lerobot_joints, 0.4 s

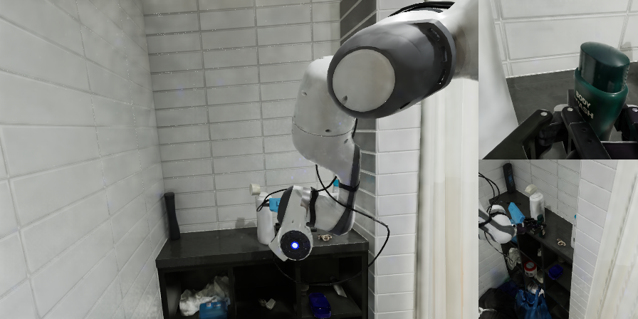R joints 28 48 -27 -108 -118 137 -15, 723 -98 375, 74 -63 -26, -65 -76 1, 34. Camera 79 439 738, 89 -44 -13, -45 -89 -7
{"j1.pos": 28.2, "j2.pos": 47.9, "j3.pos": -27.3, "j4.pos": -107.9, "j5.pos": -118.4, "j6.pos": 136.7, "j7.pos": -14.6, "grip.pos": 38}

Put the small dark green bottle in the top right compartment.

{"j1.pos": 28.8, "j2.pos": 44.2, "j3.pos": -27.8, "j4.pos": -110.3, "j5.pos": -118.6, "j6.pos": 137.1, "j7.pos": -15.6, "grip.pos": 0}
